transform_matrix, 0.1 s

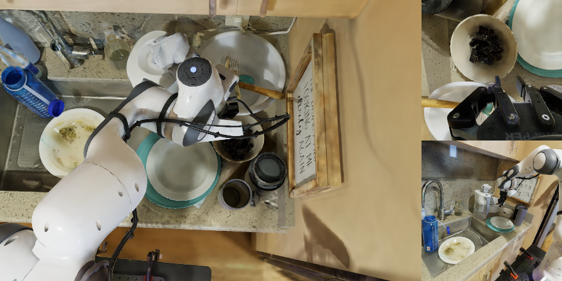R 604 -294 307, 5 -16 -99, -15 98 -16, 34. Camera 269 -287 1276, 27 1 -96, 6 -100 1
matrix: -0.988 -0.148 0.053 0.604 -0.155 0.975 -0.158 -0.294 -0.029 -0.165 -0.986 0.307; gripper: 0.034

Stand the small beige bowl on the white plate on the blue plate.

matrix: -0.986 -0.155 0.058 0.580 -0.163 0.965 -0.204 -0.281 -0.025 -0.211 -0.977 0.297
